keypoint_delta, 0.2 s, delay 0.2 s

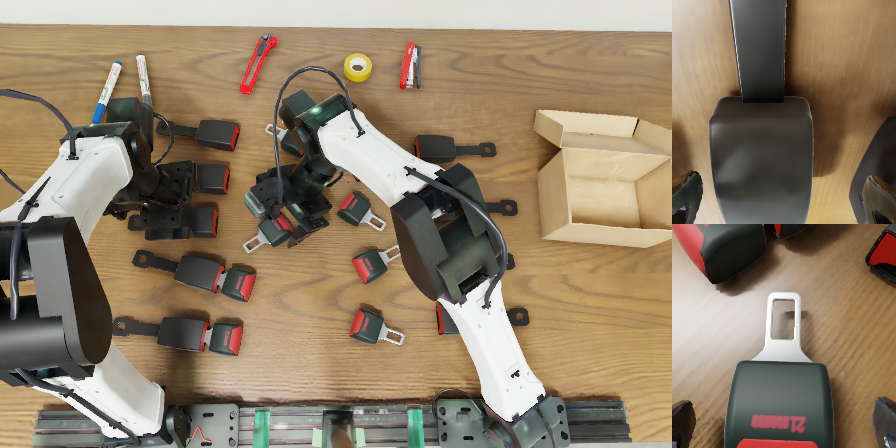R -76 759 264, -51 75 -42, -64 0 77, 84. L -224 747 278, 21 98 3, 1 -4 100, 80. Camera 788, 3 94 33, 100 -3 0

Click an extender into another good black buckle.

R500510500504497494500501502 L501520495503505491501494482
